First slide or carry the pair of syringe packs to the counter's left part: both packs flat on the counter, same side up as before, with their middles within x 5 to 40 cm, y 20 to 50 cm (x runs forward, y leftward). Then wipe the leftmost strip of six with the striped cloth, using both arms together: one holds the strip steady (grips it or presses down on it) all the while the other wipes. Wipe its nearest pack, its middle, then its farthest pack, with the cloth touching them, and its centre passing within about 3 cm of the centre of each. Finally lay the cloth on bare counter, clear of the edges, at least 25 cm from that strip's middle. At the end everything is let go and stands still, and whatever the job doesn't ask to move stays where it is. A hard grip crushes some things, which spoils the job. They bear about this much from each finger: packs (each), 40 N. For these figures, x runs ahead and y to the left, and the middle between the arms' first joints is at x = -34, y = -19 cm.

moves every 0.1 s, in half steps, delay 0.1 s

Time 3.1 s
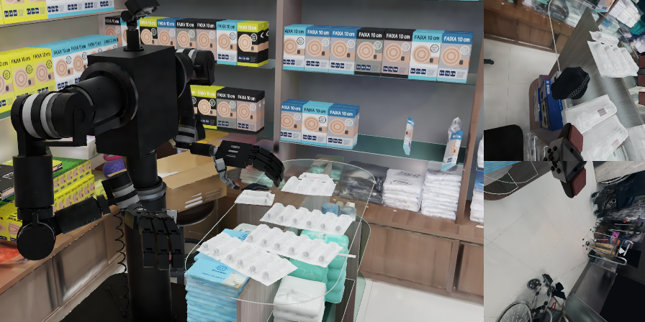C520 R449697570587535466464498407117e348693604 L506712749527567431409494459117e426691843

L502530499e487498498
L501524502
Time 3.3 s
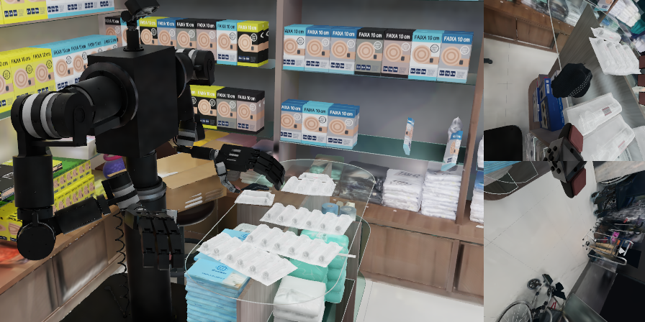C520 R449697570587535466464498407117e348693604 L507716749527567431409495460117e425691843

L500516500
L500508500
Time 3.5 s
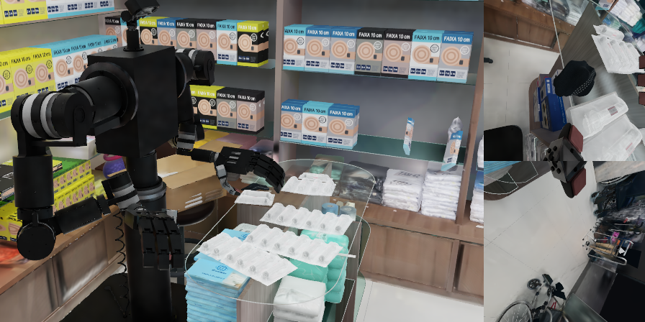C520 R449697570587535466464498407117e348693604 L506718749527567431409495460117e425691843

hold
hold
